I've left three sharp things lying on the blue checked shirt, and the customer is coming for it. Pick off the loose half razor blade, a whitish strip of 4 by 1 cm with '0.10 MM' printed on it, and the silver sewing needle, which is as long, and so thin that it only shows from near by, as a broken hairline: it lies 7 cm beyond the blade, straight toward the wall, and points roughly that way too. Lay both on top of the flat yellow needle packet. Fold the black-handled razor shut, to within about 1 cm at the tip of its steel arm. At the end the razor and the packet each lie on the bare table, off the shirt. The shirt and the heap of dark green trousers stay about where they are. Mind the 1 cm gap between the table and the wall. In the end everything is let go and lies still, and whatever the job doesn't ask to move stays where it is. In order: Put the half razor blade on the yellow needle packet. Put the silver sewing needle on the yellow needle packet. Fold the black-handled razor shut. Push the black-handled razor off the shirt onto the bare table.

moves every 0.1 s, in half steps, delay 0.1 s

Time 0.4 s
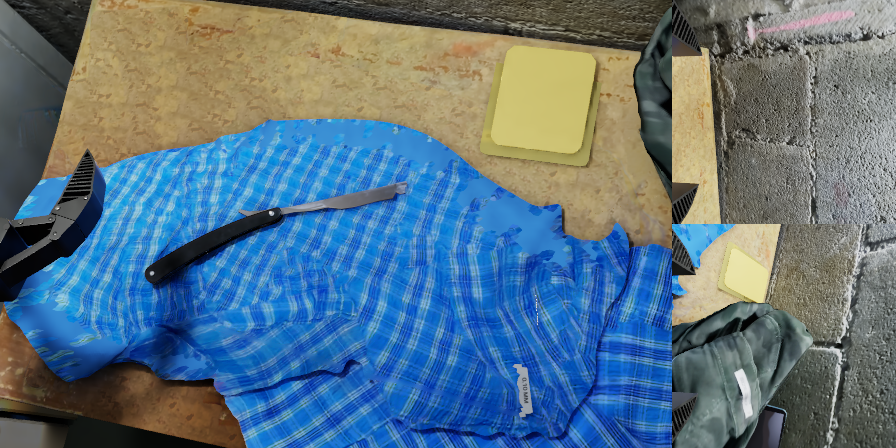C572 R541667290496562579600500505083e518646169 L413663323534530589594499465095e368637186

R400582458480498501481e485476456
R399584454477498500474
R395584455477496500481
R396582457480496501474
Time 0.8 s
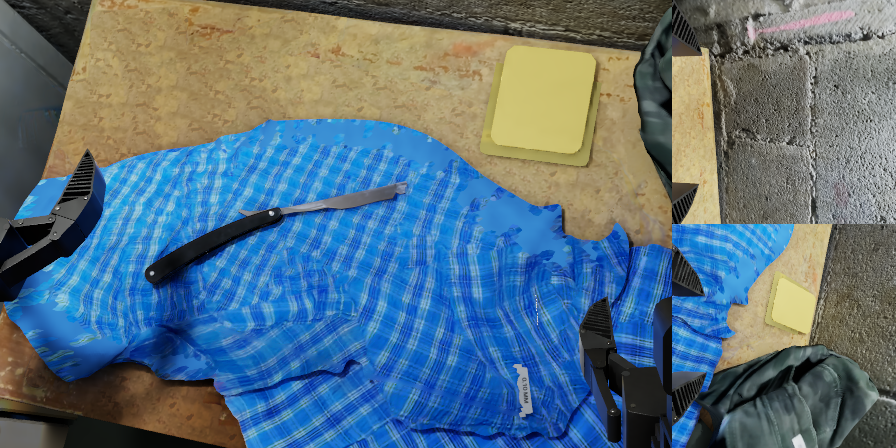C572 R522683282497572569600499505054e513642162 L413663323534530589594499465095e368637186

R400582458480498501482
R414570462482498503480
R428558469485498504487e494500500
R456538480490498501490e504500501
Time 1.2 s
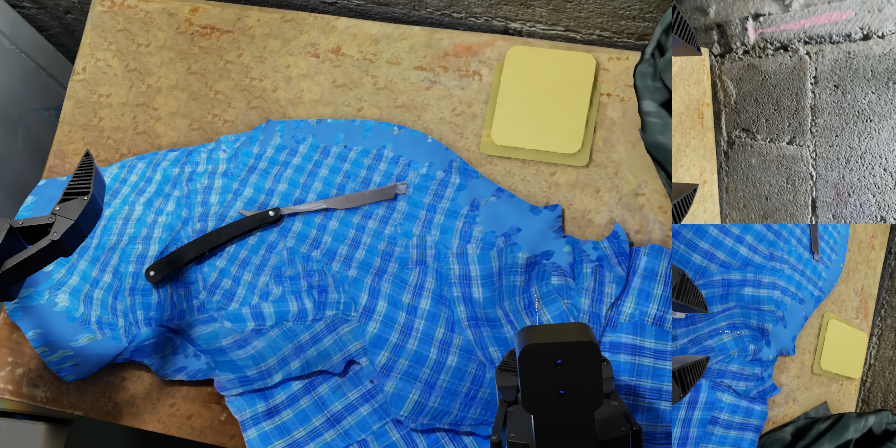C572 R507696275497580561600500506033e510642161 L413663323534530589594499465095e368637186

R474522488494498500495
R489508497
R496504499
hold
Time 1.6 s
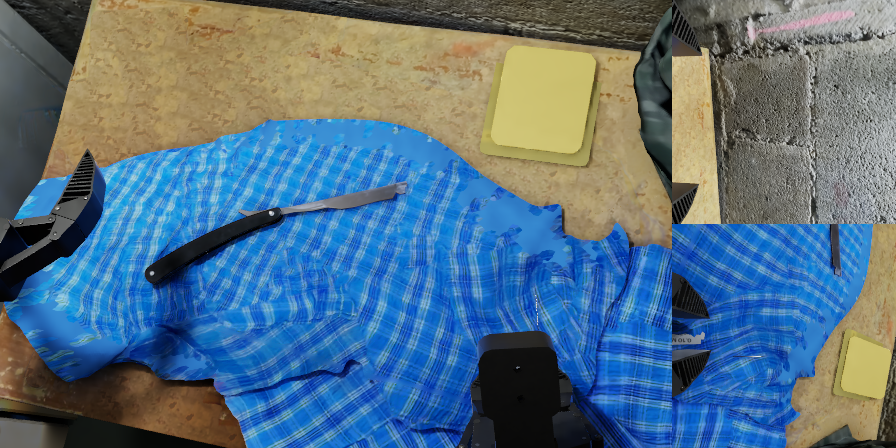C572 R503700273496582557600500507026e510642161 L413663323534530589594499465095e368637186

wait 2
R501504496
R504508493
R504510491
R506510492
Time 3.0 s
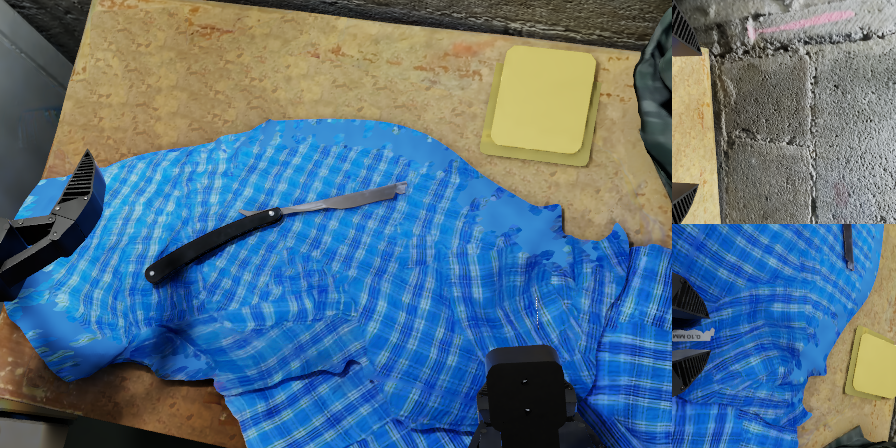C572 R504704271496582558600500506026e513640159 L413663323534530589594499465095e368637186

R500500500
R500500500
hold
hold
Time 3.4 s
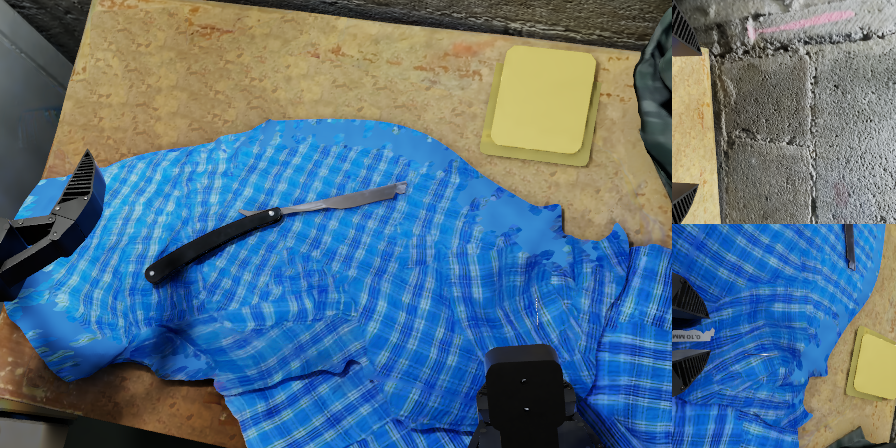C572 R504705272496582557600500506026e515640159 L413663323534530589594499465095e368637186

hold
R500502500500500500474
R500502500500500500474
R501502498500500500482
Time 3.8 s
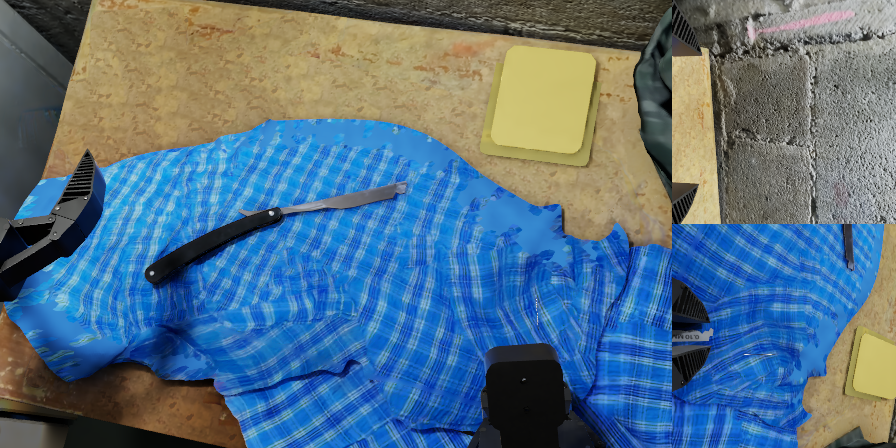C572 R504704272496582558600500506015e515640159 L413663323534530589594499465095e368637186

R501502496500500500491
R499488498500500500491
R500474500500500500491e514502505
R501458512e512510515
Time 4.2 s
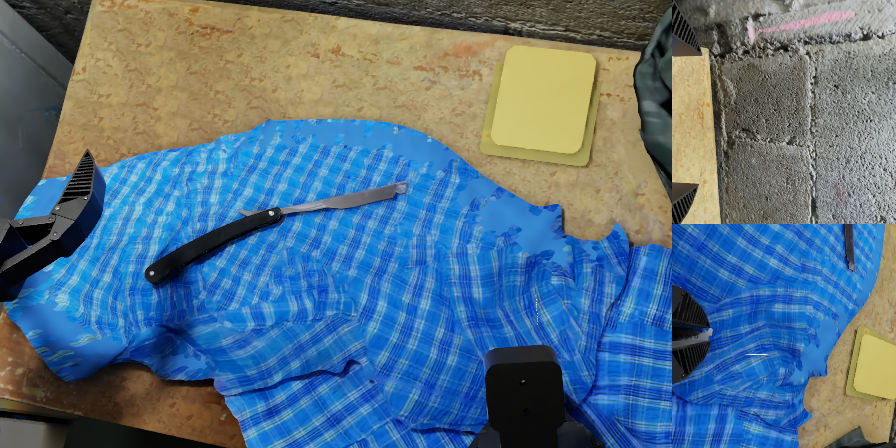C572 R503703271496582557600501506010e515640160 L413663323534530589594499465095e368637186

R507448527
R504456532
R504470530
R503484518
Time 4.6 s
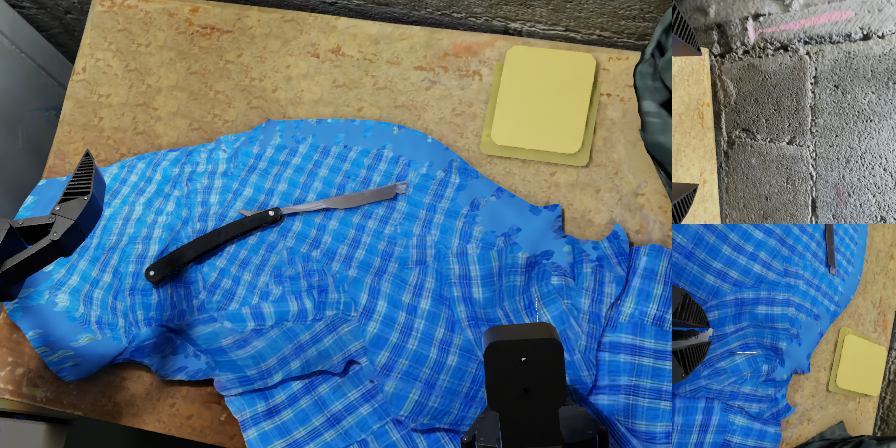C572 R503697274496582557600500507010e516643163 L413663323534530589594499465095e368637186

R501490512
R500494506
R499494504
R499494504
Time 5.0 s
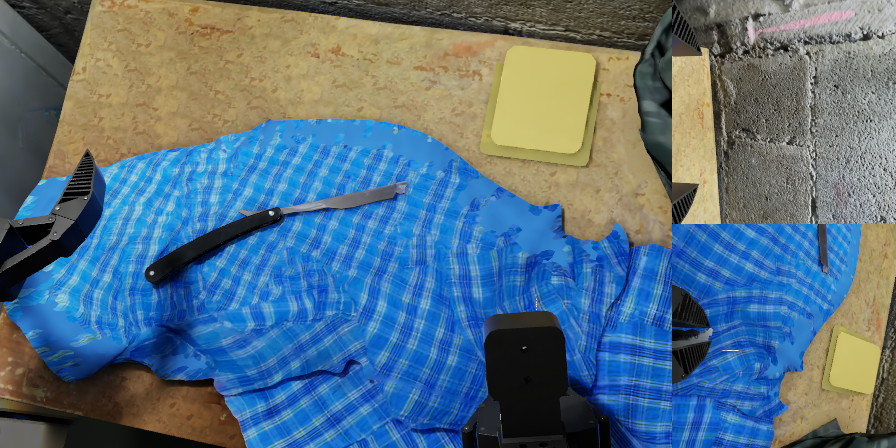C572 R504696275496582557600500506010e515644165 L413663323534530589594499465095e368637186

R499494504
R501496504
R501496502
hold
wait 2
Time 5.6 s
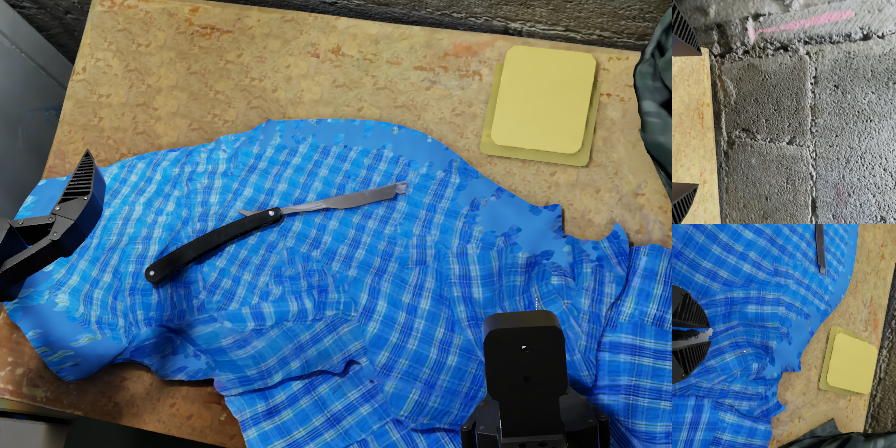C572 R504695276496582558600500506010e515645166 L413663323534530589594499465095e368637186

hold
R502500524
R502500549
R506500585500504500491
R505500608500506500491
R507496630502508499491
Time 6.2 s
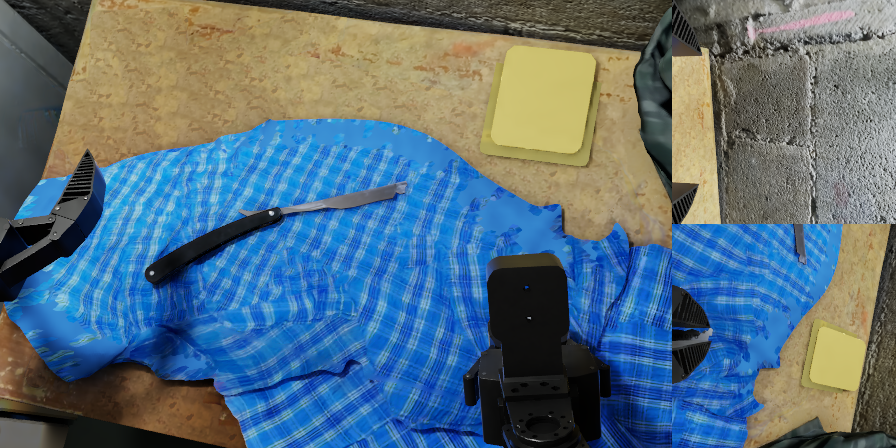C572 R505696288497582557600500504010e514651179 L413663323534530589594499465095e368637186

R506498635500508500491
R507500639500508500491e512512643
R517500636499508498491
R516506632500508500491
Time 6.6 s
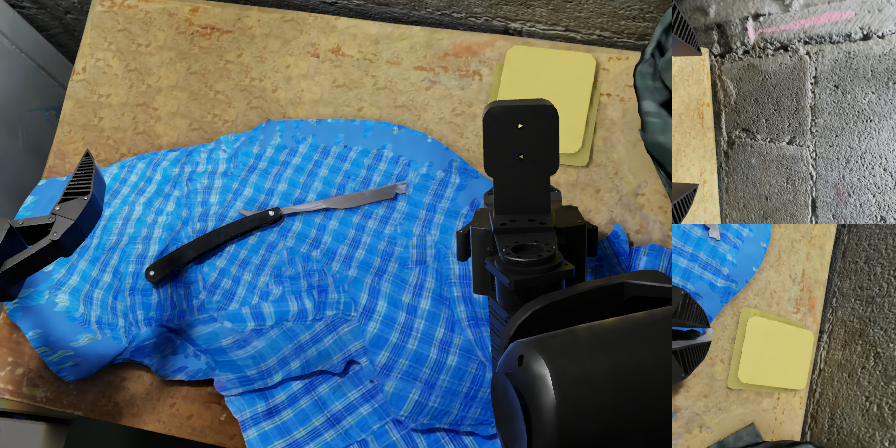C572 R506696314501582558600500499010e512656207 L413663323534530589594499465095e368637186

R506512628500508500491
R503530590
R500544558e533484541
R502544522e539490515
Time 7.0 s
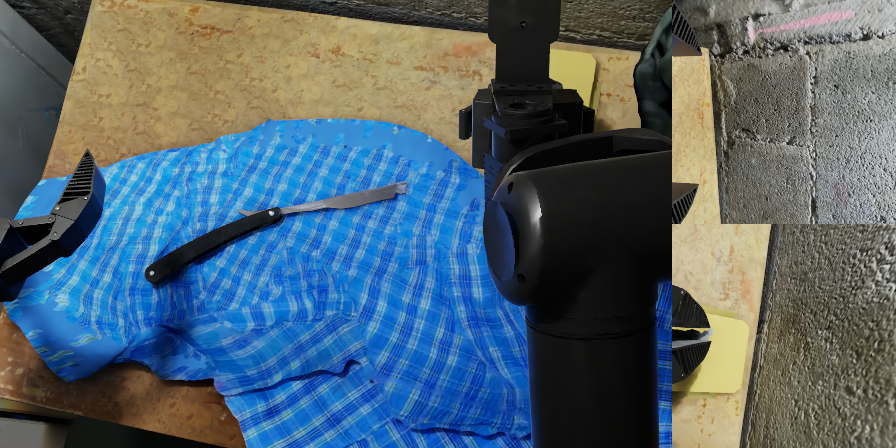C572 R507699337503581559600501494010e513654226 L413663323534530589594499465095e368637186

R510534506
R500520500
R499516498
R499508498e520496499
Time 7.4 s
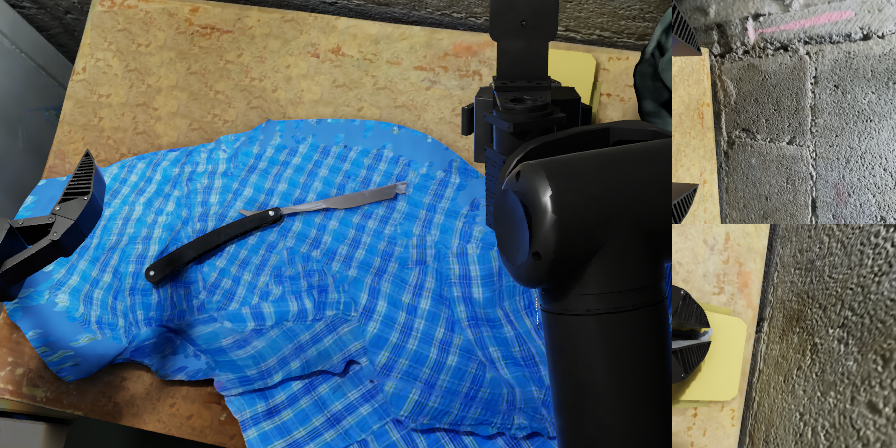C572 R508705339503581558600501494010e518652228 L413663323534530589594499465095e368637186

R501506498e521496501
R506502500
hold
hold
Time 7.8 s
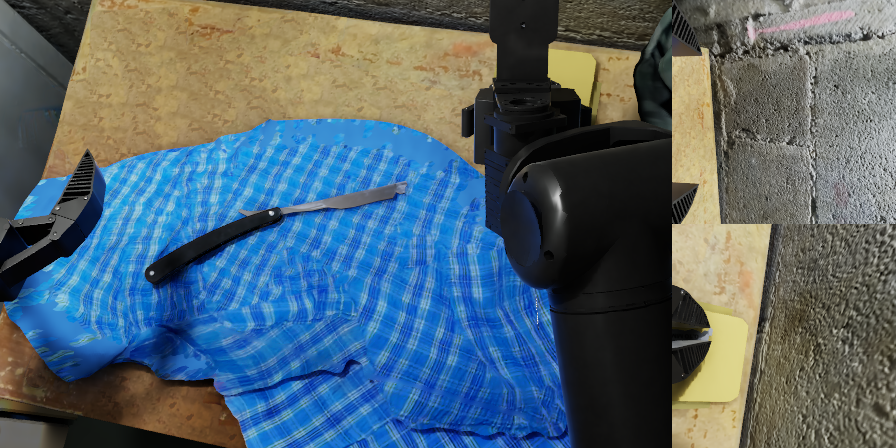C572 R508705339503582558600501494010e520652228 L413663323534530589594499465095e368637186

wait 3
R502502499500500500514
R502504499500500500510
R502502499500500500507
Re515496500
Re515496500
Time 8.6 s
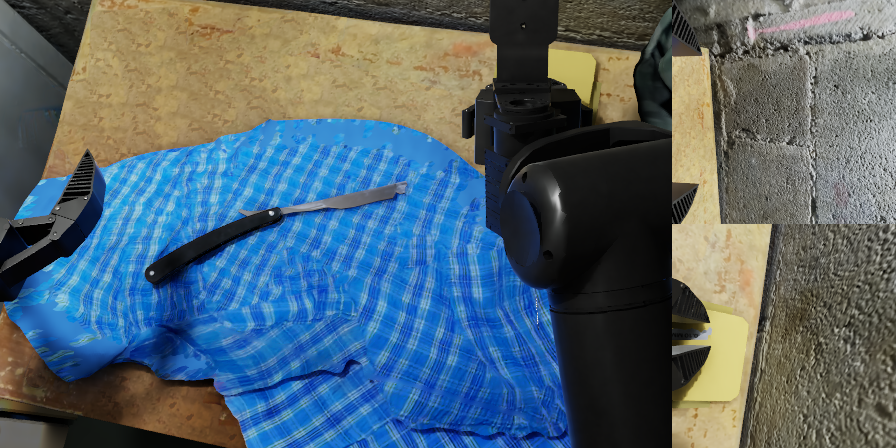C572 R508706339503582558600500494019e520652228 L413663323534530589594499465095e368637186

hold
hold
R496500499
hold
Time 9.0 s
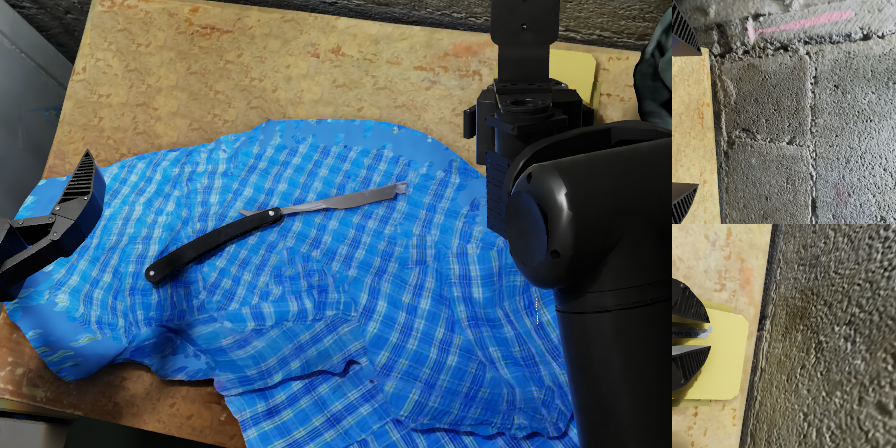C572 R508706339503582558600500494019e521652228 L413663323534530589594499465095e368637186

hold
hold
hold
R500478494
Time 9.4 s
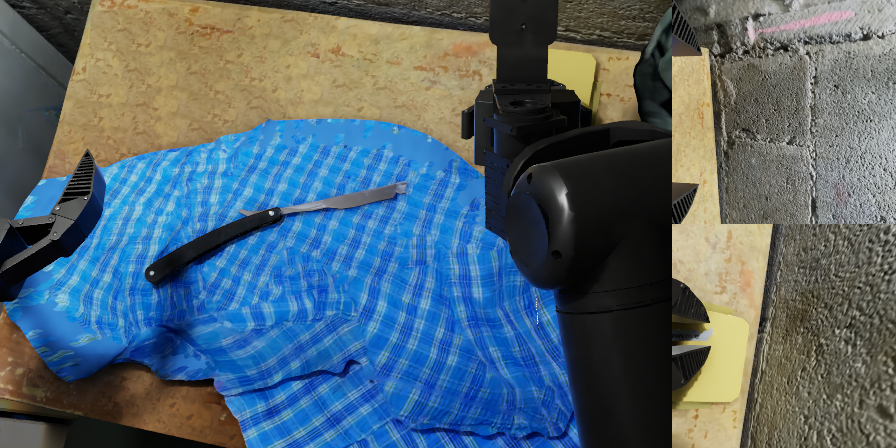C572 R508706339503582558600500494019e521652227 L413663323534530589594499465095e368637186

R501456487
R499442457
R499442424501498502500e511512446
R499464393501494502500e526512411
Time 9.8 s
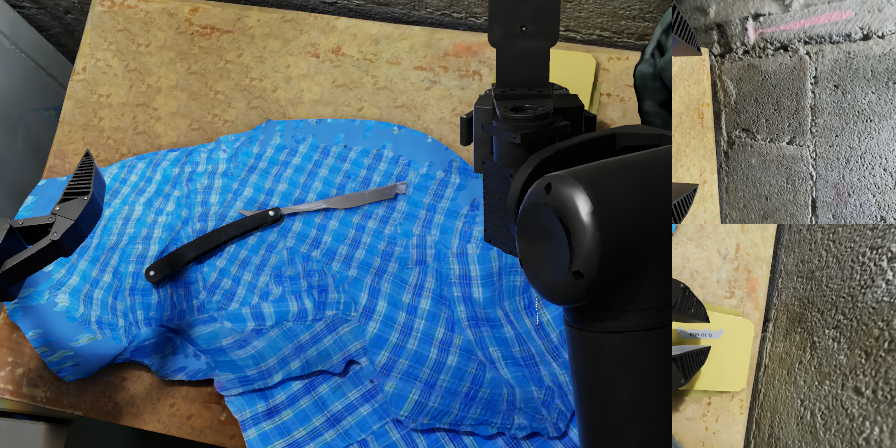C572 R506696330501582557600501495019e521653221 L413663323534530589594499465095e368637186

R509486376501494498500
R501502361499494498500
R500504364500494500500
R500510380e558464373
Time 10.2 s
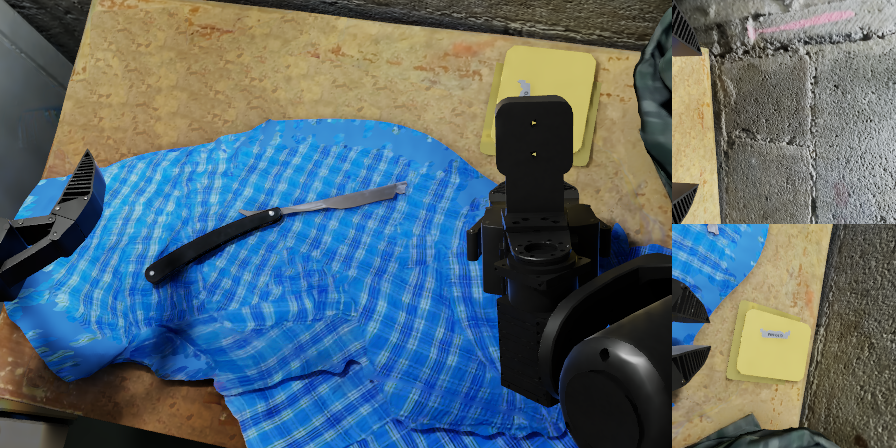C572 R508694304500581558600500500019e527652199 L413663323534530589594499465095e368637186

R499518393498496501500e562452387
R499530426
R495534458
R495520483
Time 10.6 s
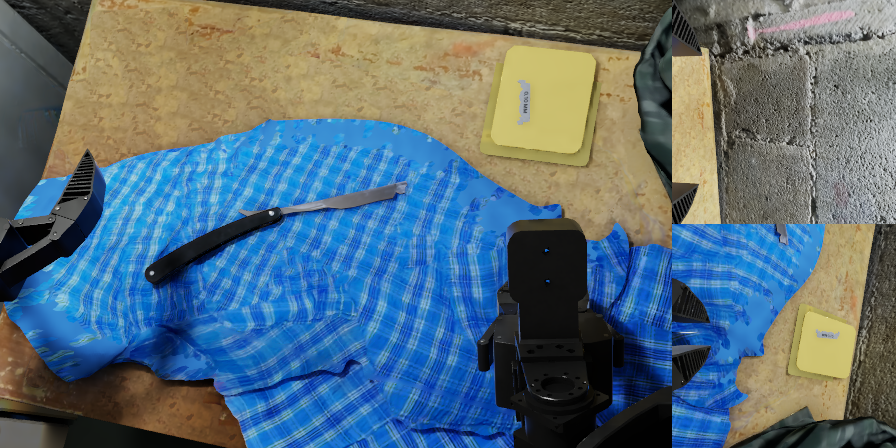C572 R508698290499581558600500501019e535646183 L413663323534530589594499465095e368637186

R497510490
R499502498
hold
R499510498
R500520500
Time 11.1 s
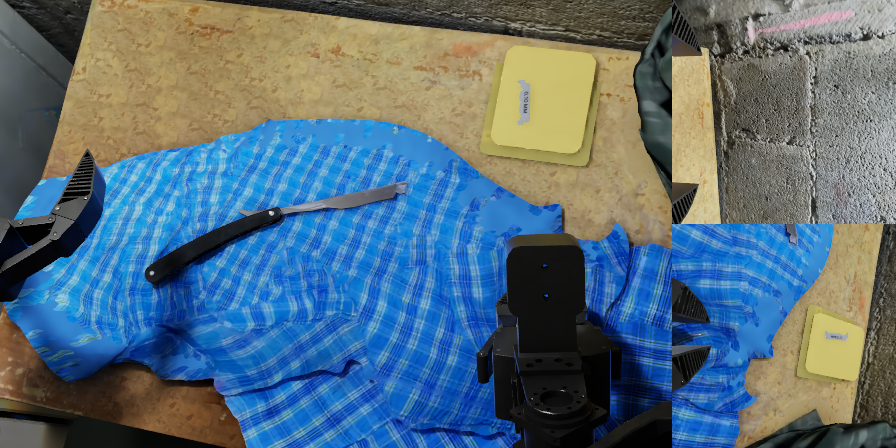C572 R508699289499581558600501501019e536645181 L413663323534530589594499465095e368637186

R499524498
R498520499500502500500
R497516497
R497516497
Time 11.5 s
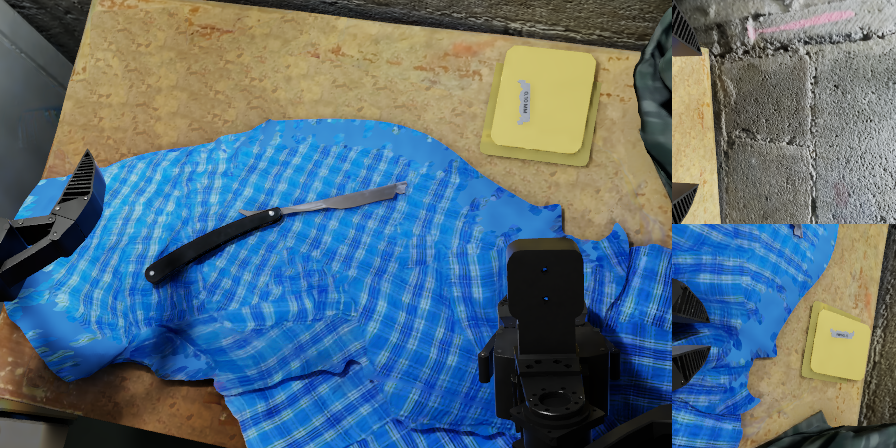C572 R508703289500581558600500500019e536645180 L413663323534530589594499465095e368637186

R497510497498500501482
R499506496498498501482
R499504496498498501488
R501504496
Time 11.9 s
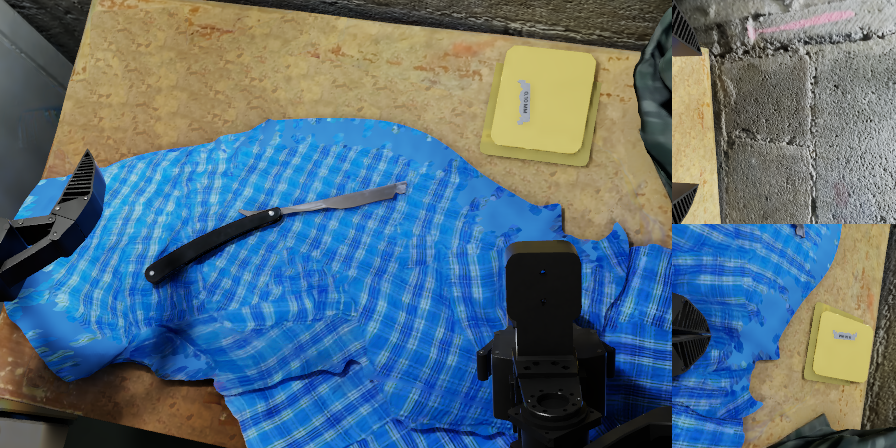C572 R508704289499581558600501501000e536645180 L413663323534530589594499465095e368637186

R501504498
R501504498
R502482501
R502462506
R507452544
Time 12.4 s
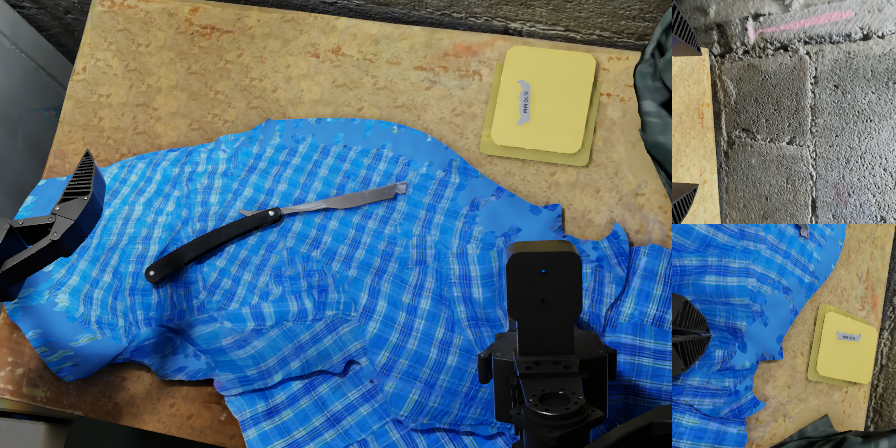C572 R508703288499582557600501501000e536645182 L413663323534530589594499465095e368637186

R514454577
R519466580
R513478567
R507490535
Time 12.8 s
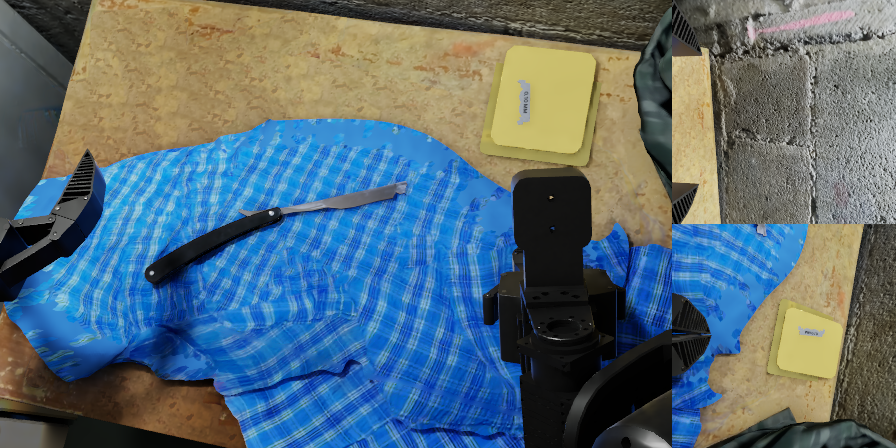C572 R510696301499582557600501501000e534649193 L413663323534530589594499465095e368637186

R502492516e511496512
R499496502e511496501
R501496504
R499498504
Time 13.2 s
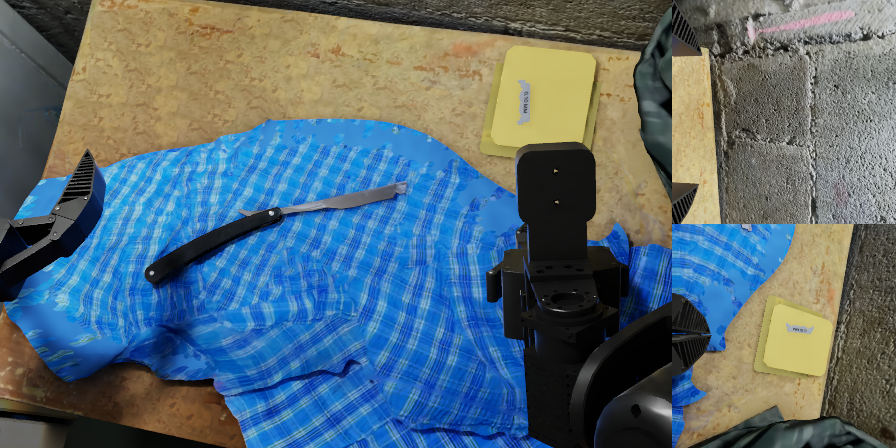C572 R510696303499582557600501501000e535650196 L413663323534530589594499465095e368637186

R499498502
R499496502
hold
hold
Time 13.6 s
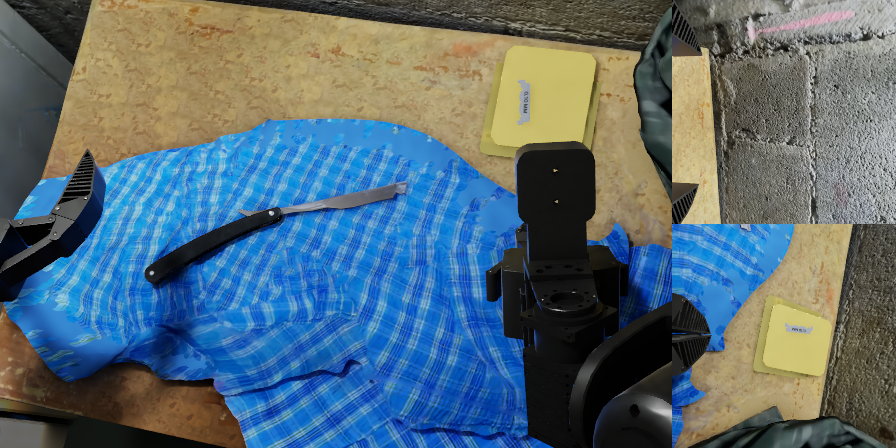C572 R510696303499582557600501501000e535650198 L413663323534530589594499465095e368637186

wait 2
R504500524
R508500546
R510502580500504500500
R514502602500508500500
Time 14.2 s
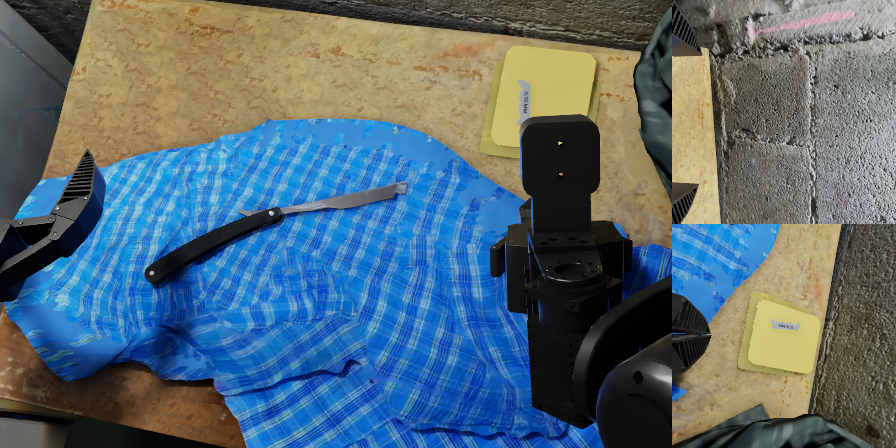C572 R512695312500582558600501500000e535650206 L413663323534530589594499465095e368637186

R514508616500508500500e505490608
R516516616499508498500e511478605
R515534583
R504548548
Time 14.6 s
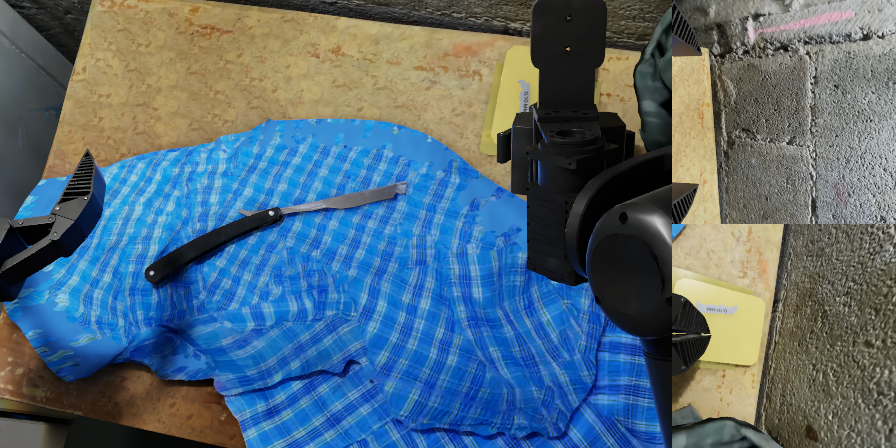C572 R515698334503581559600500494000e534648222 L413663323534530589594499465095e368637186

R500546516
R501532504
R500518500
R499514498
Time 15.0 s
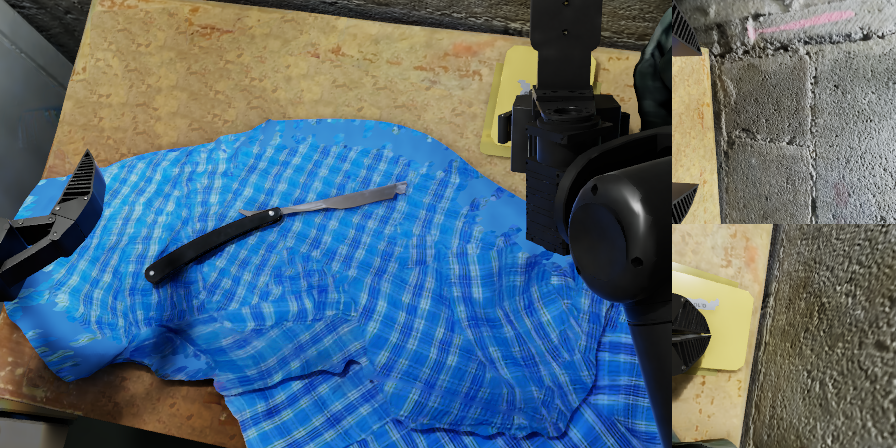C572 R515705336503581558600500494000e535647226 L413663323534530589594499465095e368637186

R499508498
R499506498
R499504498
R499504498
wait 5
R500500500500500500514
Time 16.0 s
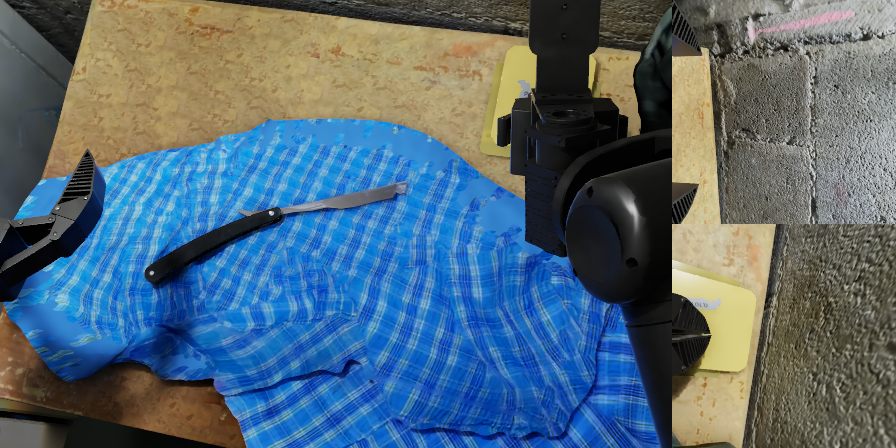C572 R515705336503581558600500494000e535648226 L413663323534530589594499465095e368637186

R500500500500500500513
R500500500500500500511
hold
hold
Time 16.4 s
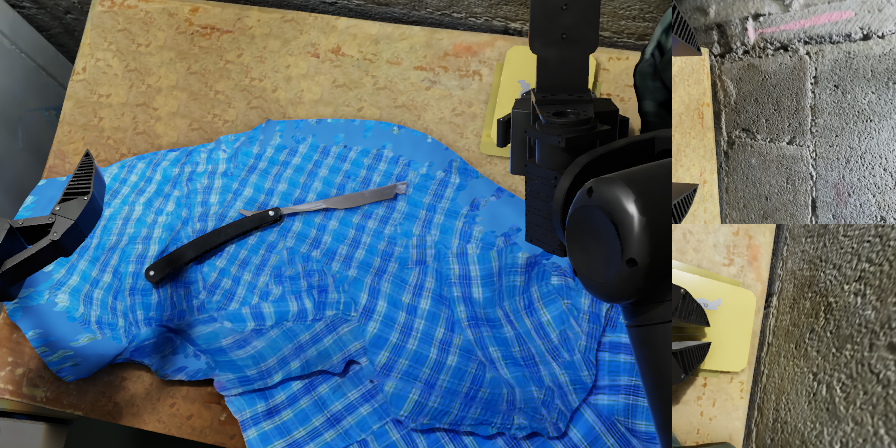C572 R515706336503581558600500494012e534648226 L413663323534530589594499465095e367637186

hold
R495478497 L508516492493508506494
R489458497 L516532481488518509494
R456442491502496501500 L526548473481528515484e423486538
R430440483502494501500 L530560465476534521486e413488556
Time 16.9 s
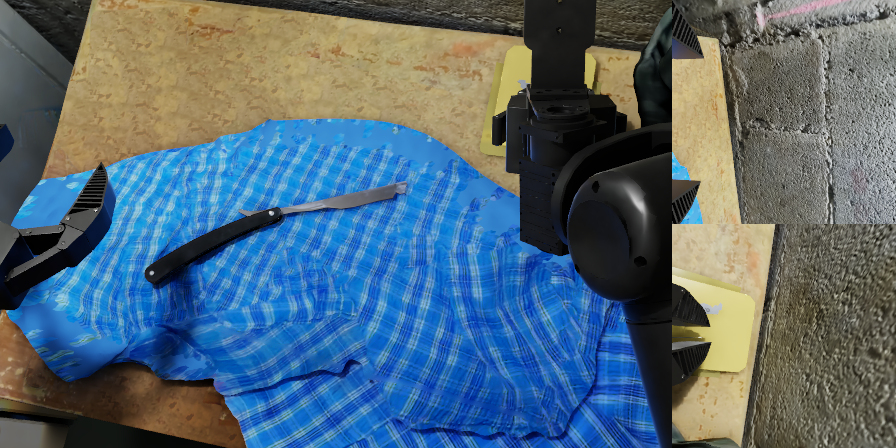C572 R512699335503582558600499495012e533648226 L416670319542540582589501454088e361636190

R398460473505484503496 L532562465477538523479
R384482468505478503500e491506490 L534562464476536521484
R374498460504476501495e494504491 L534564464476536521479
R376500462506476498500 L536566464474538521485
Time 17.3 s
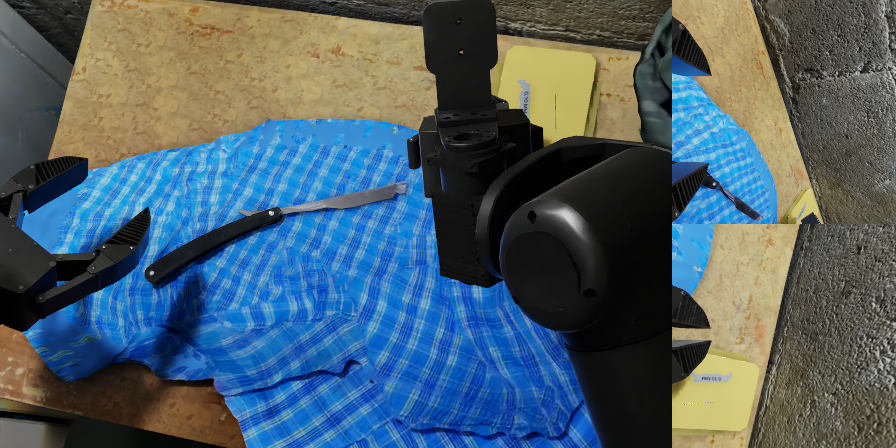C572 R490694329495580560600501508007e528650225 L423684311553560560573504432065e348636204

R388504465504480499493 L533562467476536521480
R399508470502484501500 L532556471480534520486
R433516480501492502500 L523540477485524514488
R457522486 L515526488490516509493
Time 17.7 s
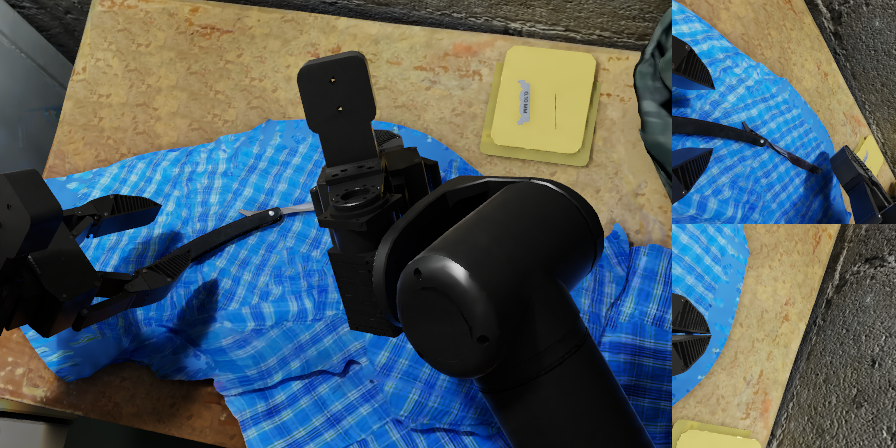C572 R473695324489578561598500518000e525652224 L428695305555574539557501418048e343637218

R482514492e505498503 L507512494495508503500
R491506496e512496505 L502504499
hold
hold
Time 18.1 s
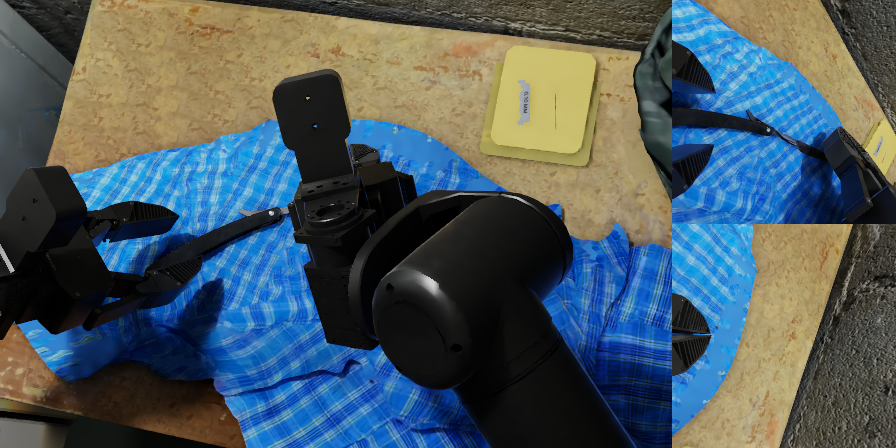C572 R469698322488579560598501519000e524652224 L430697304555576534553500415043e342638224

hold
hold
R502510499 L496514499500500500490
R502522499 L494528500500500500490
R499528498 L493532498500500500488
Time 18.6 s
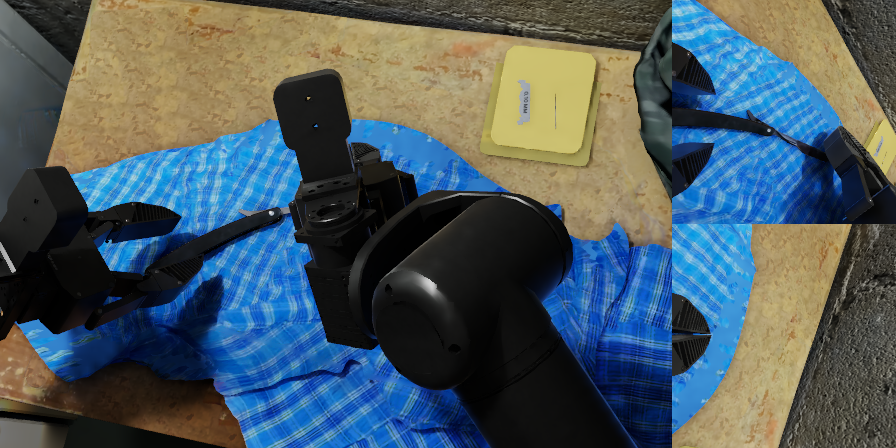C572 R469699323488578561598501519000e525652224 L430699304555576534553500415036e342638223

R498526494 L498526499500500500492
R498520494 L498520499501500502495
R499518496e513496503 L500516500
R498510499e512496505 L501506502500500500471
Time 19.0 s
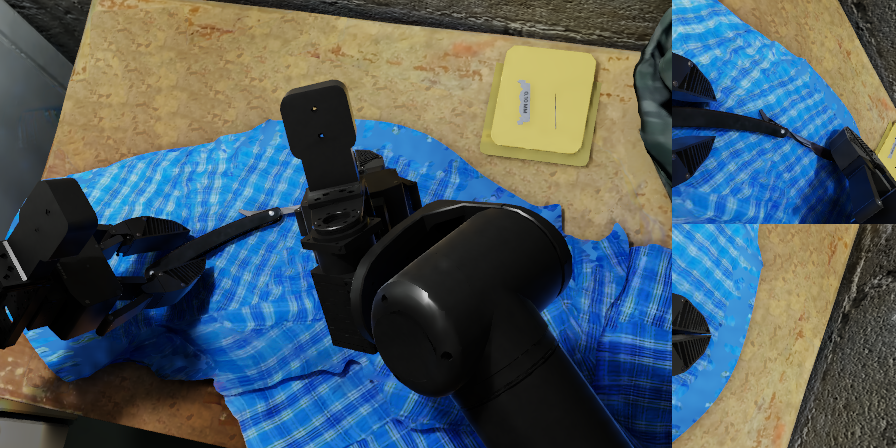C572 R469703322488578561598501519000e526652223 L429704304555577534552500415029e342638223

R502504499 L501502502500500500472
L501500502500500500480
L499500502500498500485
L499500502500498500485
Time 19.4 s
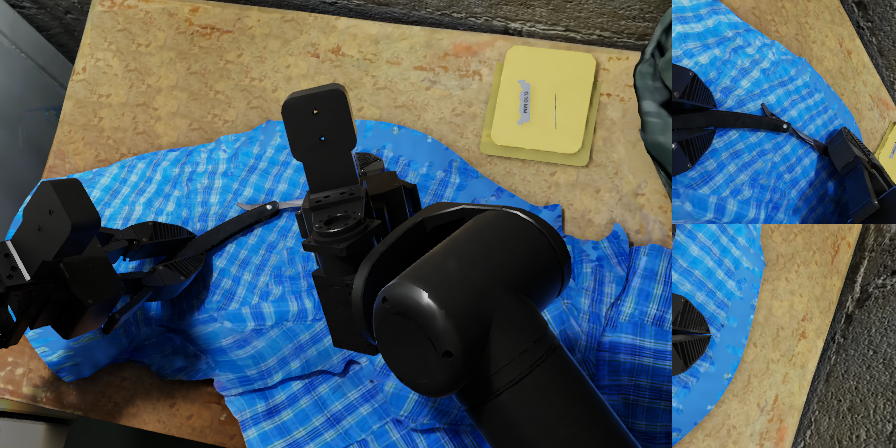C572 R469704322488579561598501519000e527651224 L429704304555577534552500415017e342638223

L500500500500500500485
hold
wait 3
R503500479
R507498457
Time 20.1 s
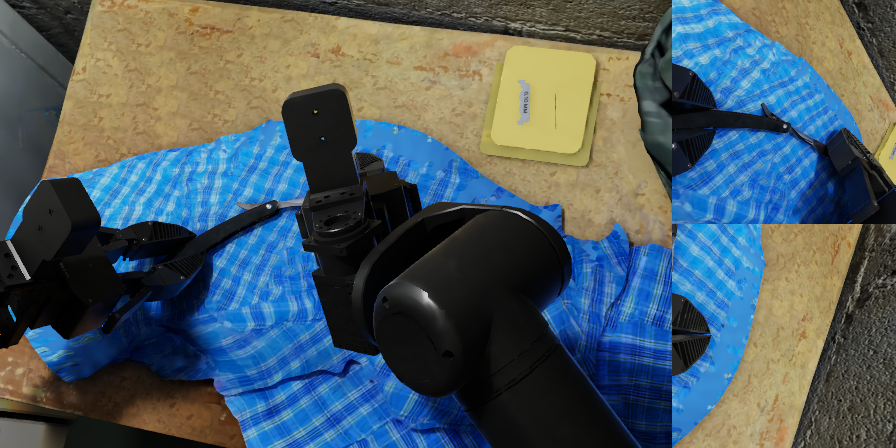C572 R469704322488578561598501519000e527651223 L429704304555577534553500415017e342638223

R503502441
R499504438
R488502437
R478502438
